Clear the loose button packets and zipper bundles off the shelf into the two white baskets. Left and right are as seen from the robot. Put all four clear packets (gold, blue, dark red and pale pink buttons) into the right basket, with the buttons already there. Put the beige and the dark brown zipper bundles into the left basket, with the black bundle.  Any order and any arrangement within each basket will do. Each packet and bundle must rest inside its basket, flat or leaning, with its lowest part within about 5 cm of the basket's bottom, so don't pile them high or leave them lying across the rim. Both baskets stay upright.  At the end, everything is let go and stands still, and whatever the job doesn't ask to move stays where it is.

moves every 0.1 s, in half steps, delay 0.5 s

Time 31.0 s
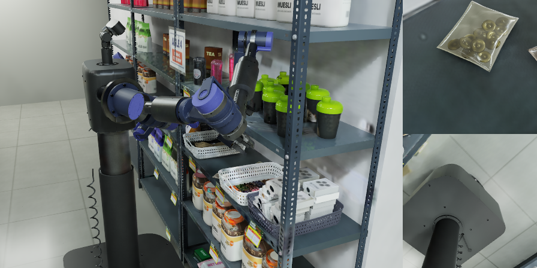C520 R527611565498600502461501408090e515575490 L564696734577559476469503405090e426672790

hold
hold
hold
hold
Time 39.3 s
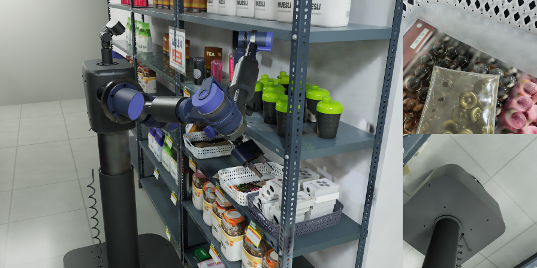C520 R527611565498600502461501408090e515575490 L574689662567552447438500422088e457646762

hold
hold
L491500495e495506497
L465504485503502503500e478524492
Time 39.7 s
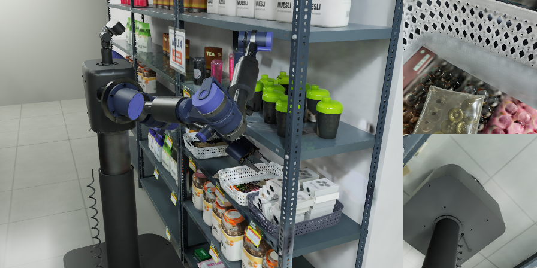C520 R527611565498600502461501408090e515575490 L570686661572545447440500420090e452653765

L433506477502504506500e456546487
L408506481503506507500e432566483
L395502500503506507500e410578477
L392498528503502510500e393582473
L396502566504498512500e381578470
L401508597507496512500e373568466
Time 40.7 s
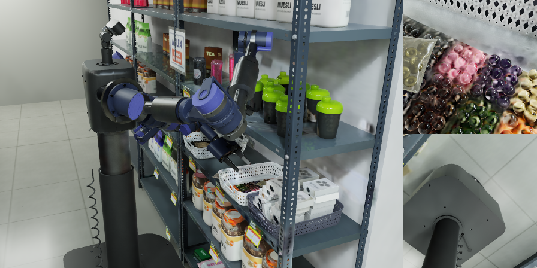C520 R527611565498600502461501408090e515575490 L542685665566553447437501422090e427673759

L455524562505496509500e453508486
L482510525e481504495
L495502504
hold
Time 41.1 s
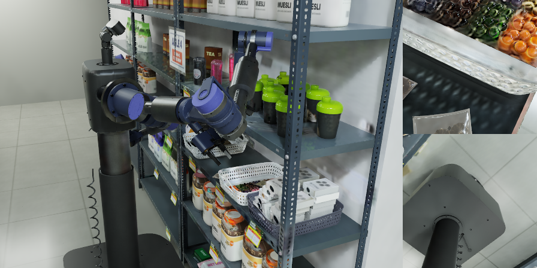C520 R527611565498600502461501408090e515575490 L524690691563563454441500419090e405682753

hold
hold
L506510498501498502500
L512520493501496502500
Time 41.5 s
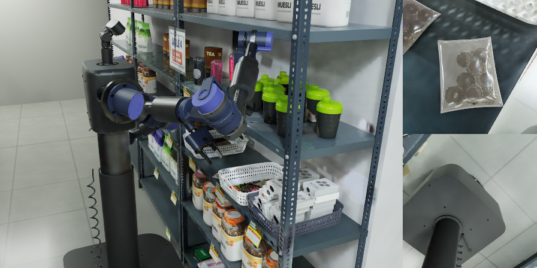C520 R527611565498600502461501408090e515575490 L518693699561567457442500418090e397684751

L512524490501496502500e517502537
L512524490501496502500e524502552
L515524496504496502500
L513524494
L508516494e520498538
L508516494501498502492e526498548
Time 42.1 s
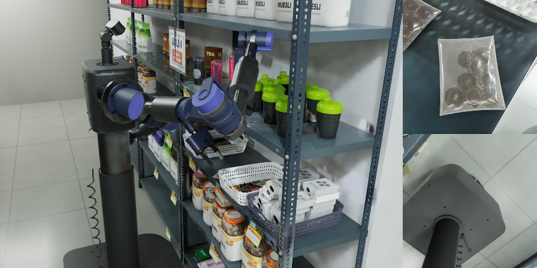C520 R527611565498600502461501408090e515575490 L519696697561568459445499417090e397684751

L512522496504496502492
L512524493
L511524491501498502500e520496525
L512526493501496502500e526494533
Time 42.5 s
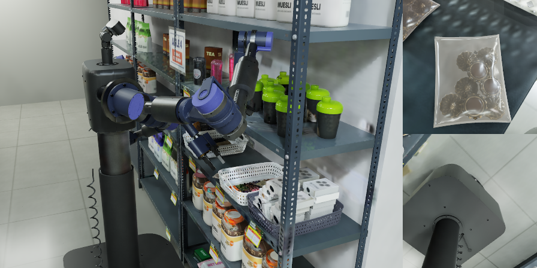C520 R527611565498600502461501408090e515575490 L521701696561569461446499416090e401684757

L512526496
L506516495
L505514496501500502500e518494519
L505518496e523494525
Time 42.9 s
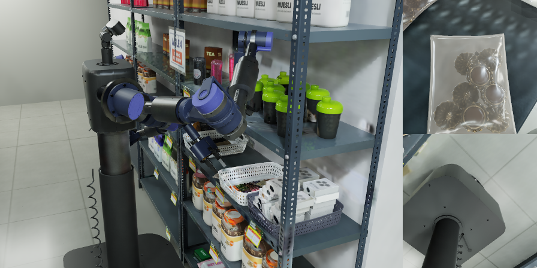C520 R527611565498600502461501408090e515575490 L524705694561570463448500414083e404684762

L506514501
L502508499
L502506499501500502500
L502506499e517494517
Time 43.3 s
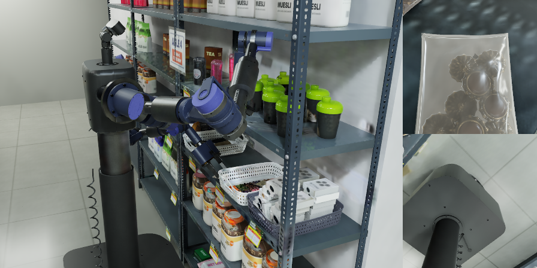C520 R527611565498600502461501408090e515575490 L526709693561571464450500414083e407683765

L500504500500500500460e513494520
L501502502500500500460
L500500500500500500460
L500500500500500500460
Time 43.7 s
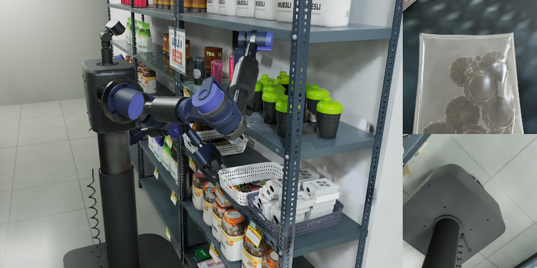C520 R527611565498600502461501408090e515575490 L527711693561571465450500414083e410682768

L500502500500500500460
L500502500500500500460
L496490498499500498490
L493476495496500495490
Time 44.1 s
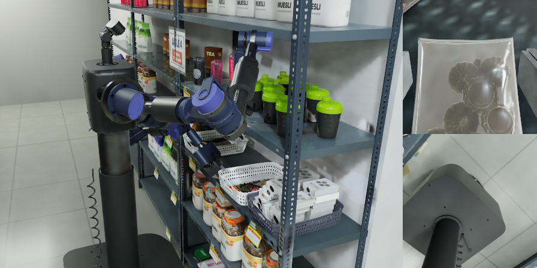C520 R527611565498600502461501408090e515575490 L527711693561571464450500414055e411682770

L498450491497500493490
L505426491495498491490
L517416492495498494490e537486508
L523418494e556478509
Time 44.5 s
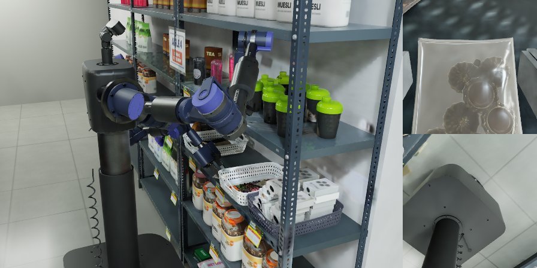C520 R527611565498600502461501408090e515575490 L527711693561570464450500414055e411682770

L530416499
L529416497500500497490
L517448496
L506484498e513492507
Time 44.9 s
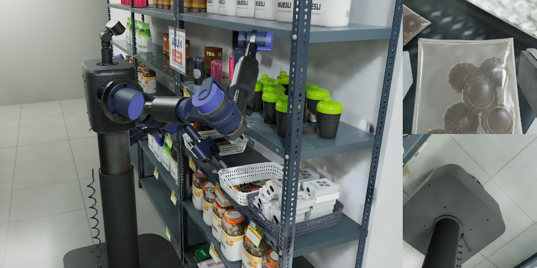C520 R527611565498600502461501408090e515575490 L527698691565566463451500413055e414681770

Le505498509
hold
hold
hold
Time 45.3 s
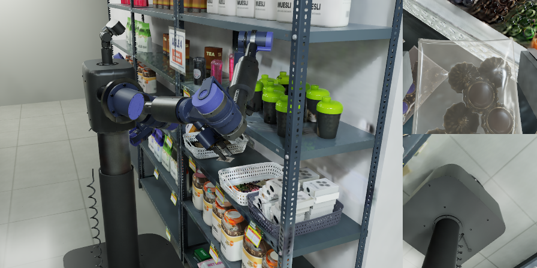C520 R527611565498600502461501408090e515575490 L533683691566565463451501413055e423677770

L507502484499506498490e505498496
L527512445497520497490e522488485
L548518403495534494490e540478470
L560512380491540492490e550468460
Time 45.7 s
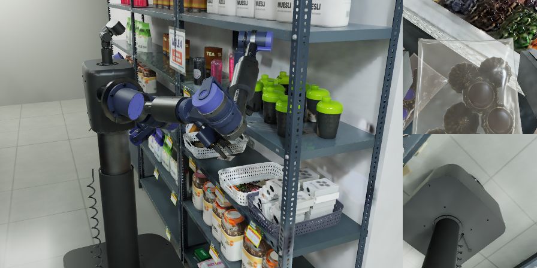C520 R527611565498600502461501408090e515575490 L532684691566566463450501413055e425675769

L562504386487536490490e551464459
L555494409486526488490e542468463
L537494444491514492490e527478476
L515496477495504497490e512490490
L503498495
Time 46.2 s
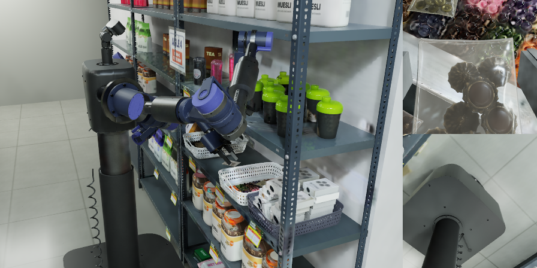C520 R527611565498600502461501408090e515575490 L541688674558562447432501426055e430672765

hold
hold
hold
L500510497505500503490
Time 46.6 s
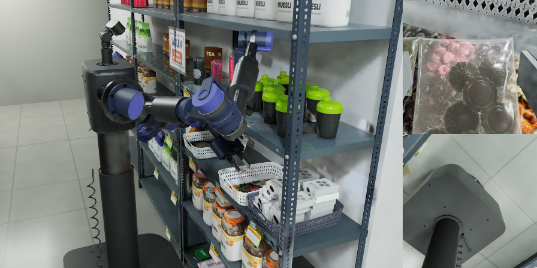C520 R527611565498600502461501408090e515575490 L549687661554554436424501436055e437668760

L503524495508500507490
L505526493509500508490e530476509
L503526495509500508490e535472515
L505526496509500505490
L505526496508500507490
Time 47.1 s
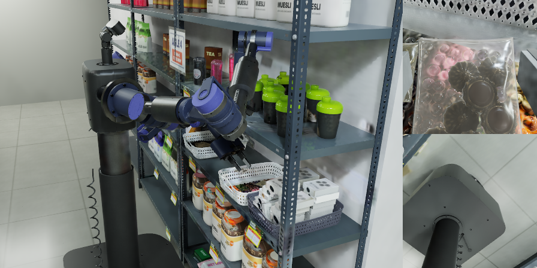C520 R527611565498600502461501408090e515575490 L549688661554556437424500435055e438666760

L505526496508500507490e527474504
L503526495508500507490e529472507
L505526496509500505490
L505528496507500505490
